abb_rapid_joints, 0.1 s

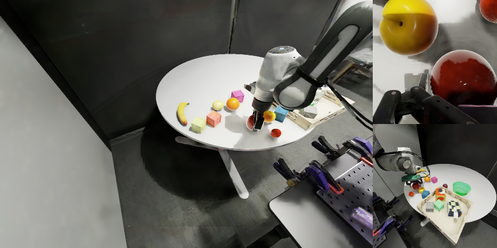R joints -5 36 8 -134 -23 168 -25, 485 62 24, 0 0 -100, -75 66 0, 88. Camera 162 530 574, 64 -25 -73, -43 -90 -8
MoveAbsJ [-4.8,35.8,8.3,-133.6,-23.0,167.6,-24.9], vmax, fine, tool0;
g_MoveTo 88.2;

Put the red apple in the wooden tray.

g_MoveTo 47.9;
